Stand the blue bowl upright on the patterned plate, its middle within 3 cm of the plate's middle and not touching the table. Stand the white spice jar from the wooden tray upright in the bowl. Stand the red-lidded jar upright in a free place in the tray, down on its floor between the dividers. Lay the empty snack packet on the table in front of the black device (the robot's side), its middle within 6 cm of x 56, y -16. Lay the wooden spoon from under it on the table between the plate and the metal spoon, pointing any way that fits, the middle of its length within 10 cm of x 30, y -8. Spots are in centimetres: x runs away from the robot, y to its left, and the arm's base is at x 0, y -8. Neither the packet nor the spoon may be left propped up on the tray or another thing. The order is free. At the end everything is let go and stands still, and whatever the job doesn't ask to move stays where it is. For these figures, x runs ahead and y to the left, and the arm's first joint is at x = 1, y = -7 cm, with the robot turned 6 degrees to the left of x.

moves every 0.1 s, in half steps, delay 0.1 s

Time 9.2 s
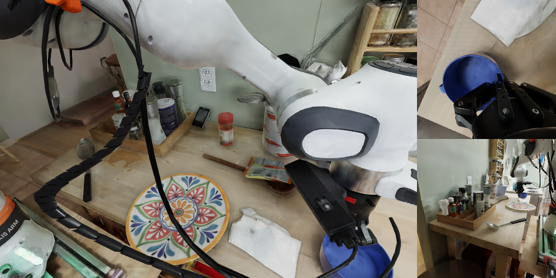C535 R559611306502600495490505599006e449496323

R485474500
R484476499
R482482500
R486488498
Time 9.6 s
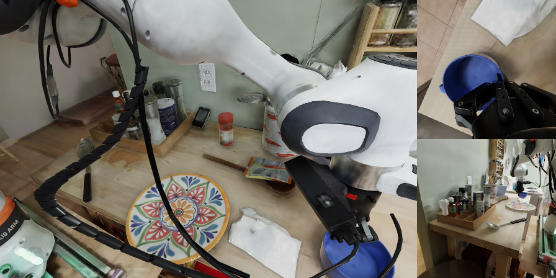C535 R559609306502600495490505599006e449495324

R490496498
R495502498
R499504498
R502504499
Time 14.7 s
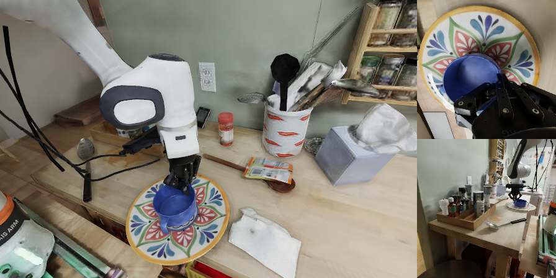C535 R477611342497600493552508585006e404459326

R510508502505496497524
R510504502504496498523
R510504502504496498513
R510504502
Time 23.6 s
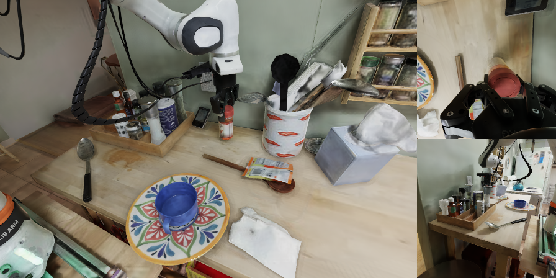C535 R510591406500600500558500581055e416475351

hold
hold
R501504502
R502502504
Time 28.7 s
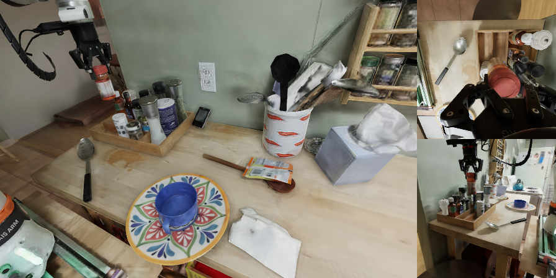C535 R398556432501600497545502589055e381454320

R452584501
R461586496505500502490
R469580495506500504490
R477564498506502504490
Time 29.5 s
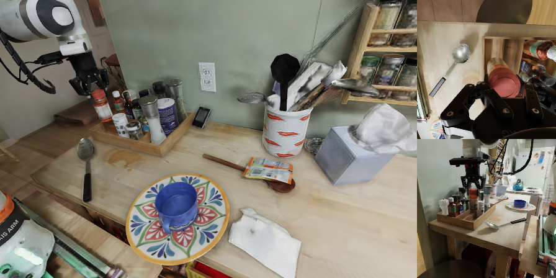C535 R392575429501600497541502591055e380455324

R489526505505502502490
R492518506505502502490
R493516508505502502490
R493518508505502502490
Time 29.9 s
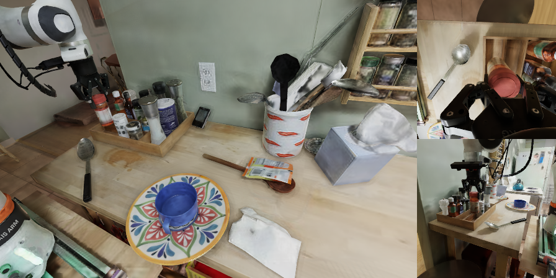C535 R391579428501600498541502591055e380455325

R494520507
R494520507
R494514507
R495510509
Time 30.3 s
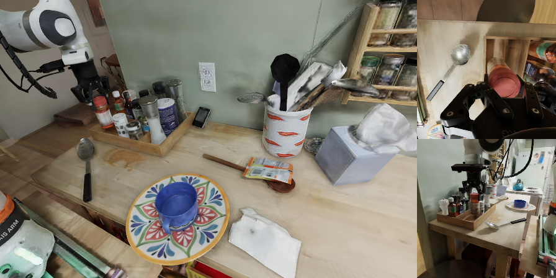C535 R391581427501600498541502591055e381455326

R496504511
R494502511
R494502511
R496502511
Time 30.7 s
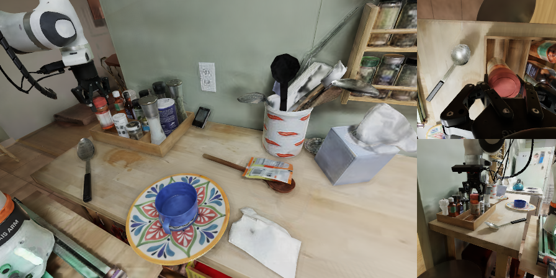C535 R391582427501600498541501591055e381455326

R495504509
R495504504
R496502502
hold
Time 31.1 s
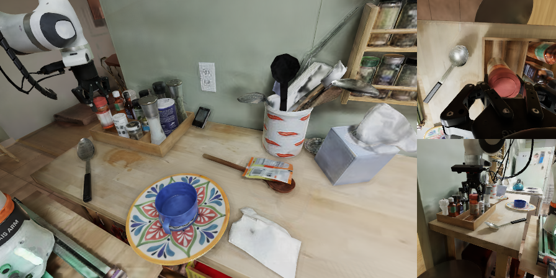C535 R391582428501600500541500591055e381455327

hold
hold
hold
hold
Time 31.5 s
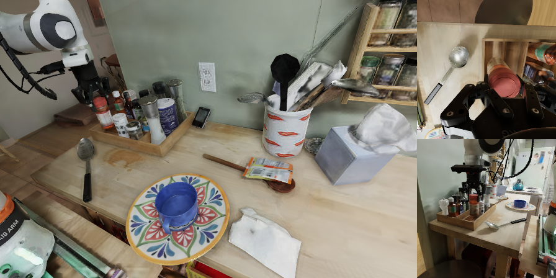C535 R390582428501600500542500591055e380455327

R499510498
R498520496
R498530496
R498538496
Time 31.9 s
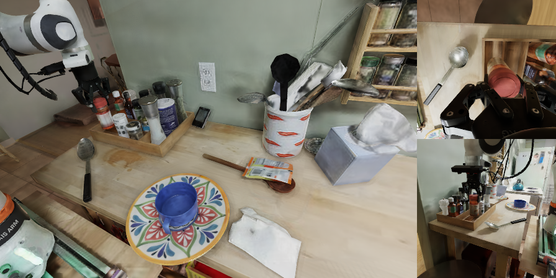C535 R390583428501600500542500591055e381455327

R499544498
R500544500
R501542502
R501530502
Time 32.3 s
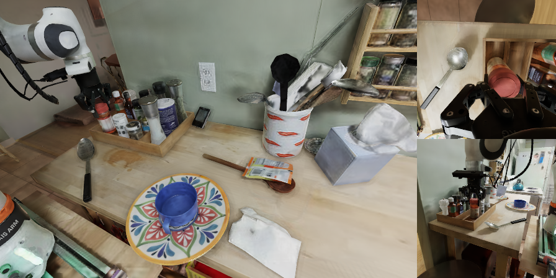C535 R390590427500600500542500591055e381456330

R499524503
R499520503
R499520503
R500516500
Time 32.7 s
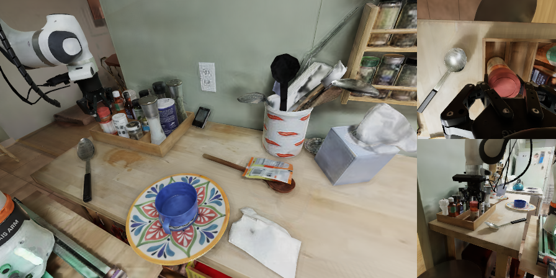C535 R390593428500600500542500591055e381457333

R500516500
R500516500
R500514500
R500510500
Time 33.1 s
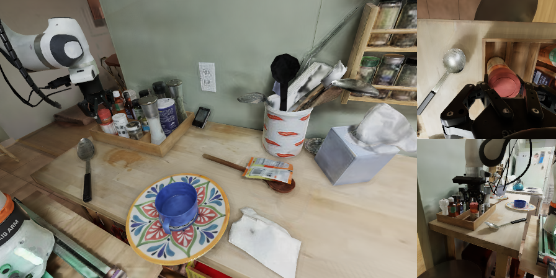C535 R390595428500600500542500591055e381457335

R502508499500500500525
R502510499500500500525
R500508500500500500525
R499508498498500501518
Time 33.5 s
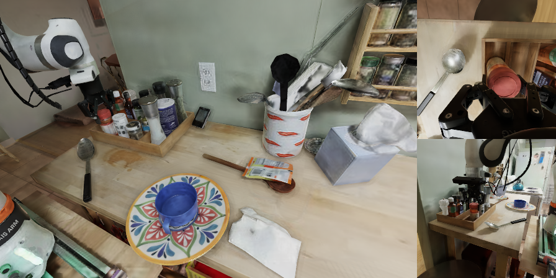C535 R390595428500600500542500591066e382457335

R499506498498500501508
hold
hold
hold
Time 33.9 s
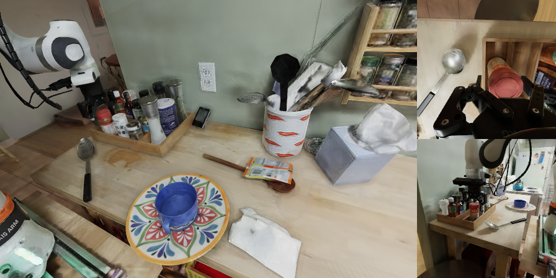C535 R390596427500600500542500591079e382458336

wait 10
R500488500
R500478500
R501454497
R499434494
R511418490499490503500
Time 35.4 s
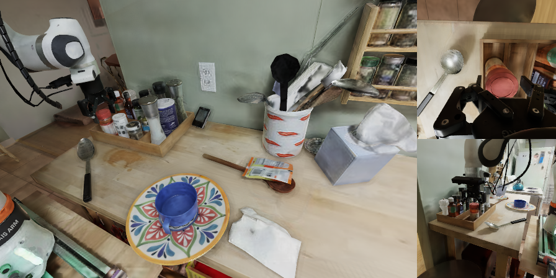C535 R390594429500600501542500591079e382457335

R521412488500482509500
R538426478500472513500
R551444467501466517500
R553464453502460519500
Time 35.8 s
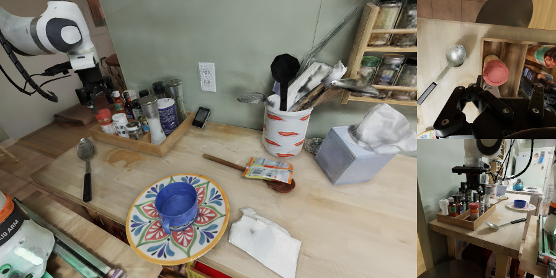C535 R393584429496600501534500594079e381456329

R549476444500458520500
R545484441500456520500
R543490445500458520500
R531492457500468515500
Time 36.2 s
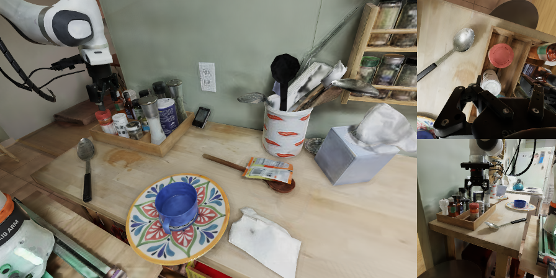C535 R401580425486599501515501599079e383455325

R526496470501474513500
R522498481501478511500
R521500488501480511500
R522500494500482509500
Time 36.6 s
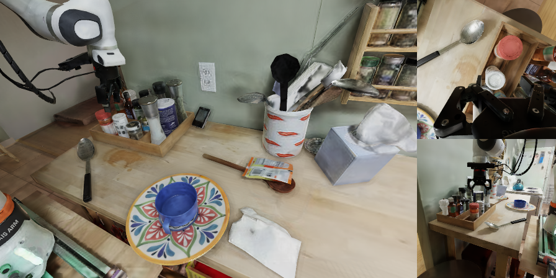C535 R406580421480598500502500600079e384455324

R523504498497484508500
R517504499496488506500
R515508500496490506500
R515510500496490506500
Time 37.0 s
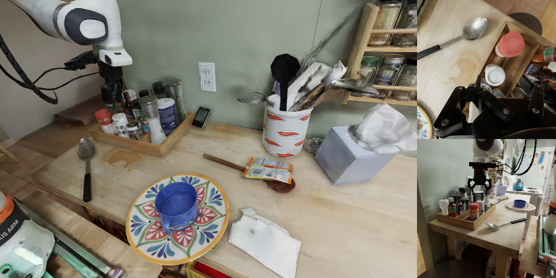C535 R408580421477597500495499600079e385455326

R517510499496490506500
R516508497495492504500
R512506497497496504500
R506504495
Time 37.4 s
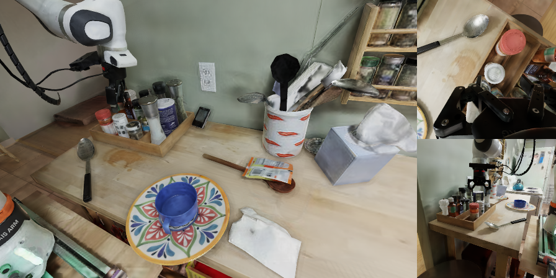C535 R410581422476597499492499600079e386456328

R504502494
R504500494
R506500493
R504500494
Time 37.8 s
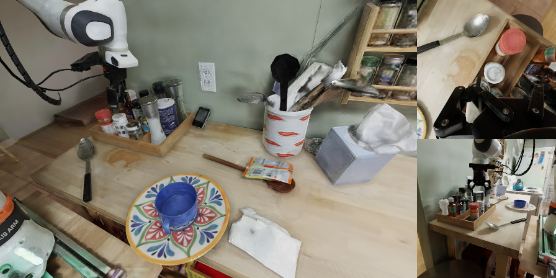C535 R410582422475597499491499600079e386456328

R503500496
hold
hold
hold
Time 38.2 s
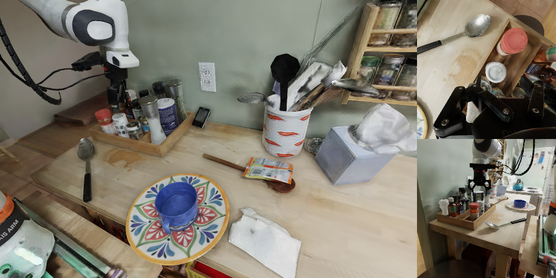C535 R411581421474597498491500600079e387456329

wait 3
R500512496
R500526491
R496546491
R491562491
R490568493
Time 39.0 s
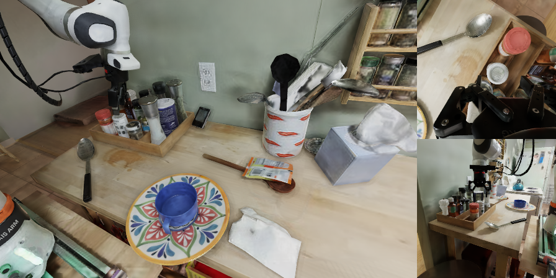C535 R410584421473596496491501600079e387457330

R488568497
R487556500
R486546502
R488534503
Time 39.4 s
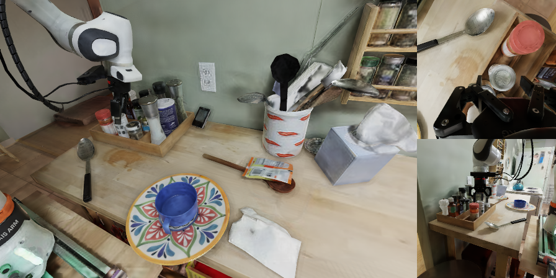C535 R409593420473596496491502600079e388458335

R490526502
R492518502505500496460
R492514502505500496460
R494510501505500496460
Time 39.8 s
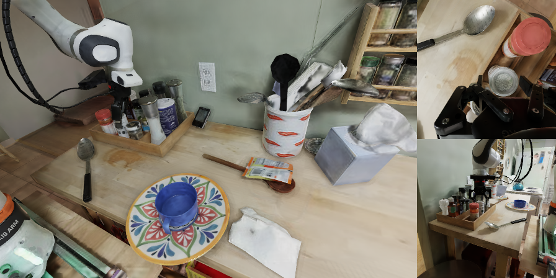C535 R409596420473596495490502600065e388459338

R494508501505500496460
R494506501505500497460
R494506501505500497460
R494494501505500496460
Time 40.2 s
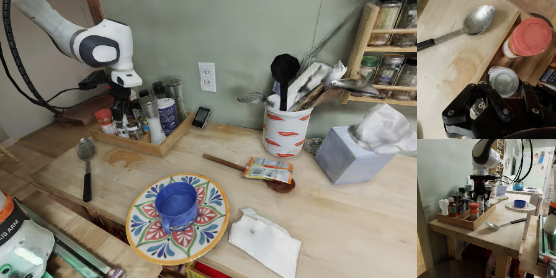C535 R408596420473596495490502600049e388459338

R495482498503500496460
R495454498
R496426497
R498406496
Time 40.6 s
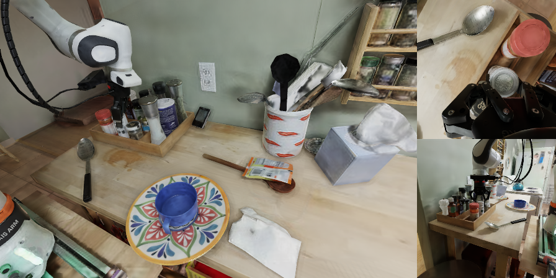C535 R408595420473596496490501599049e387458336

R500394496
R503414496
R506438495498504496490
R508462494498506496490
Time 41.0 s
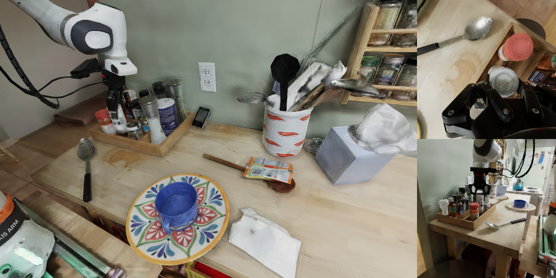C535 R407585421473596499489498599049e386456330

R508478489494504496490
R509486487494504496490
R509486487494504496490
R508486489495504498490
